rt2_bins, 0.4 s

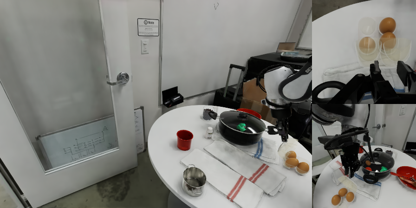R 427 -129 134, -42 -7 -90, -17 99 0, 30. Camera 329 717 612, 72 -52 -46, -58 -81 1

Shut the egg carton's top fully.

0 126 128 128 128 128 128 163
